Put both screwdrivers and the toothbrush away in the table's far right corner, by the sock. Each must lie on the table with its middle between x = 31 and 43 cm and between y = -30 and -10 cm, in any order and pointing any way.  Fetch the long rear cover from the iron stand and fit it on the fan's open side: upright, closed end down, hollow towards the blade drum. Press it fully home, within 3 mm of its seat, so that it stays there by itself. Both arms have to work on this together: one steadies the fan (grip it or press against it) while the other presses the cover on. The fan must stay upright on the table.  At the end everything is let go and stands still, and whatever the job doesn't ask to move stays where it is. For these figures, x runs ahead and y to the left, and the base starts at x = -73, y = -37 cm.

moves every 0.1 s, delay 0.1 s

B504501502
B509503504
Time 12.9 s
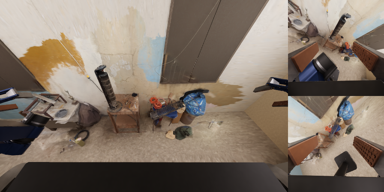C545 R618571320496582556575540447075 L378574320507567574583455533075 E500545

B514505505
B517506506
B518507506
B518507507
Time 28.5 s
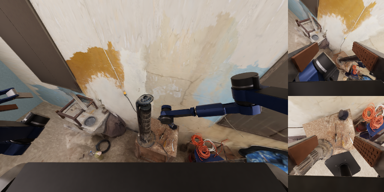C545 R553702364516596521580500440075 L383573321507567574583455532075 E500545

hold
hold
hold
R500505500500499501460
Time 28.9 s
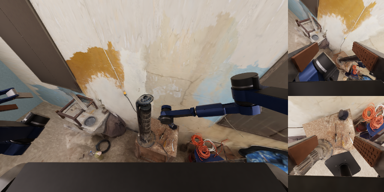C545 R553703364516596521580500440075 L383573321507567574583455532075 E500545

R500511500500499501460
R500513499499500500465
R500513499499500499485
R500513500
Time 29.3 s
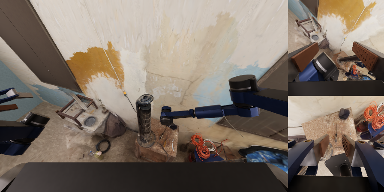C545 R553707365515597521581500441030 L383573321507567574583455532075 E500545

R499514499
R499514499
R499513499
R500513499
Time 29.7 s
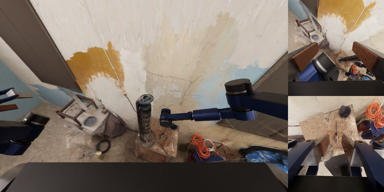C545 R553713364515597521581500441029 L383573321508566575583454532075 E500545

R500516499 L498506497
R499515500 L498501500
R499514500 L499496502
R500514500 L501495501
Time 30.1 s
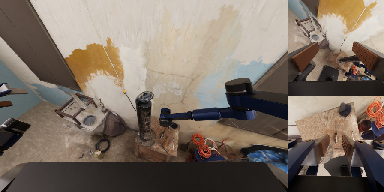C544 R546712365515597521581500441029 L376568320506567574583455533075 E500545

R500514500 L502495500
R500514500 L502495500
R500515500 L502495500
R500514500 L503495499
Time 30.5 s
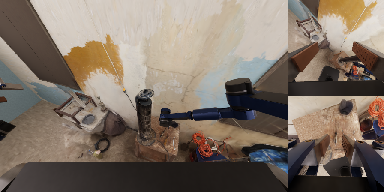C545 R545715361516597521581500441029 L375567317506567574583456533075 E500545

R499514500 L502495500
R499514500500499501500 L501494500
R500515500 L502495499
R501514500 L502494500
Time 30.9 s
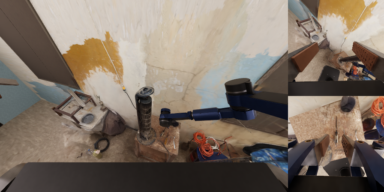C545 R550712365514597521582500442029 L381558319506567574583456533075 E500545

R499514500 L501495500
R499514500 L501496500
R500514500 L501496500
R500514500 L501495500
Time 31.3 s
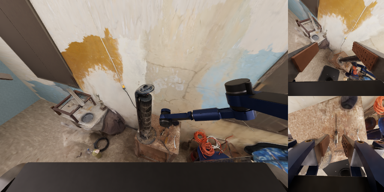C545 R547713363515597521581500441029 L377553320507567574584456532075 E500545

R500515500 L501494500
R500515500 L501495499
R500514499 L501495499
R499514500 L501494500
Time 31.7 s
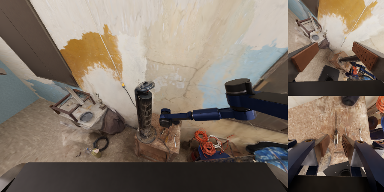C545 R547716362515597521581500441029 L377551319507567574584456532075 E500545

R499514500 L501494500
R500514500 L500495500
R500514500 L501495500
R500514500 L501494500
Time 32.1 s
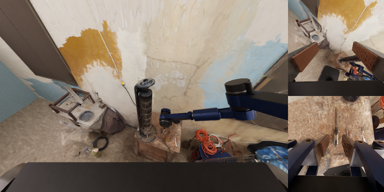C545 R547714364515597521581500442029 L378543320507567574583456533075 E500545

R500515500 L500494500
R500514500 L500494500
R500514500 L501495500
R500509500 L501494500
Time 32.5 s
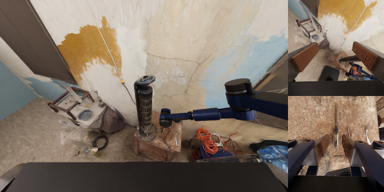C545 R549712366514597521582500442029 L380535321506567574583456533075 E500545

R500508500 L500495500
R500509500 L500494500
R500509500 L501495500
R500508500 L501495500
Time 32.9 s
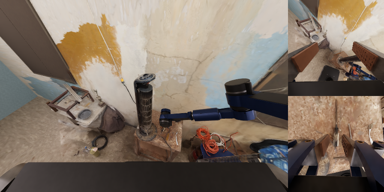C545 R549716367514597521582500443029 L381536320505567574583456534075 E500545

R499509500 L500498500
R500508500 L500497500
R500506501 L500496500
R500506501 L500497500
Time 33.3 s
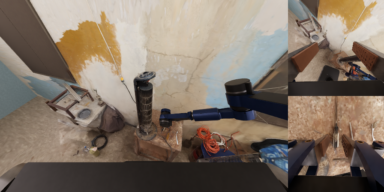C544 R548713365514597521581500442029 L379529322507567574583456533075 E500545

R500505500 L500497500
R500506500 L500498499
R500505500 L500497500
R500504501
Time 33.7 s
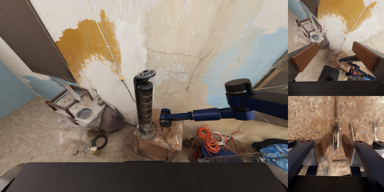C545 R548717364514597521581500442029 L379531320507567574583456533075 E500545

R500504500 L500498500
R500503500 L500498499
R500504500
R500503500
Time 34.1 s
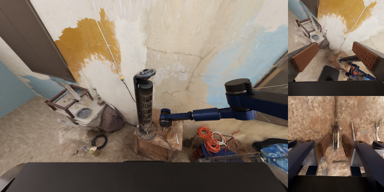C545 R544714363515597521581500442029 L375526320507567574584456532075 E500545

R500503500
R500503500
R500503500
R500504501
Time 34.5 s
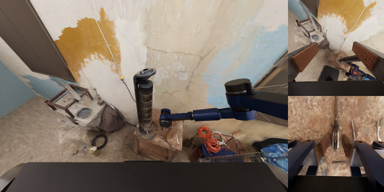C545 R544715363515597521581500442029 L375525320507567574584456532075 E500545

R500503501
R500503500
R500503500
R500504500
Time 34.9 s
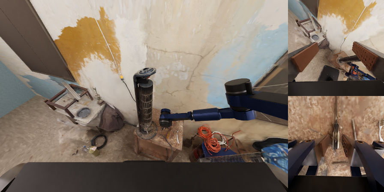C545 R544714363514597521581500442029 L375524320507567574584456532075 E500545

R500502500
hold
hold
hold
hold
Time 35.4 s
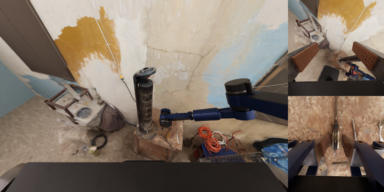C545 R544713361514597521581500442029 L375523317507567574583456533075 E500545

hold
R501504500
R501507499500501499500
R500508498
R500508499500502500500
R500505499500502499470 L500498500
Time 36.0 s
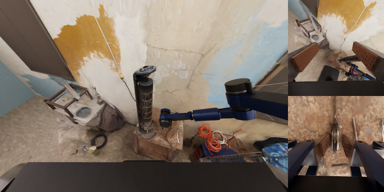C545 R544713361515597521581500441029 L375521317507567574583455533075 E500545

R500503500500500500470
R500501500500500500482 L500497500
R500500500500500500483 L500497501
R500500500500500500483 L500498501
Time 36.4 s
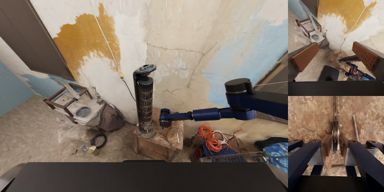C545 R548714363515597520580500440018 L379520320507567574583455533075 E500545

R500496500
R500491500
R500485500
R500480501
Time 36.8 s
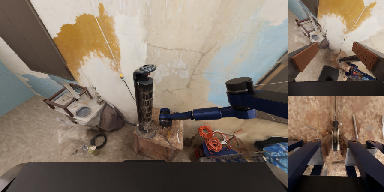C545 R547711362515597520580500440018 L379520320507567574583455533075 E500545

R501485505500492500490
R504491509500485500490
R506493509500485500490
R507493510501484500490
